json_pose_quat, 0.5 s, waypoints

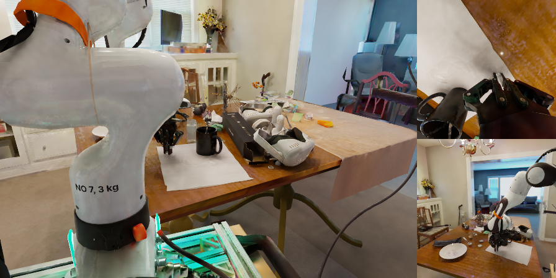R 511 -179 22, 0 0 -100, 68 74 0, 15. Camera -403 -35 416, 89 -30 -35, -32 -95 1
{"arm": {"position": [0.511, -0.179, 0.022], "rotation": [0.000, 0.362, 0.932, 0.002], "gripper": 0.015}}

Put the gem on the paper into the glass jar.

{"arm": {"position": [0.581, -0.260, 0.133], "gripper": 0.000}}
